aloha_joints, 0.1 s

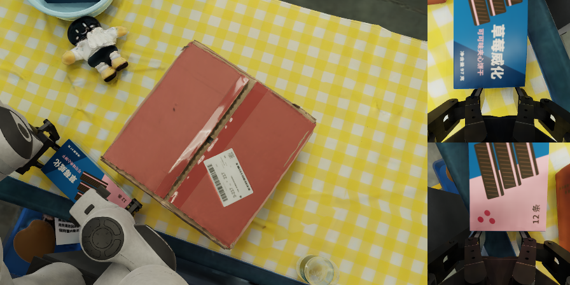R joints 57 16 5 -149 -7 174 -44, 202 173 32, 6 15 -99, 93 -37 0, 45. L joints -43 9 67 -161 -35 151 124, 287 396 38, -7 -19 -98, -93 36 0, 41. Camera 248 -42 1102, 19 7 -98, 35 -94 0
[-0.745, 0.149, 1.171, -2.805, -0.611, 2.633, 2.156, 0.49, 1.000, 0.280, 0.094, -2.609, -0.125, 3.045, -0.769, 0.53]

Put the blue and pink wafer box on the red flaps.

[-0.751, 0.145, 1.174, -2.806, -0.604, 2.629, 2.152, 0.49, 1.000, 0.273, 0.095, -2.610, -0.125, 3.052, -0.770, 0.53]
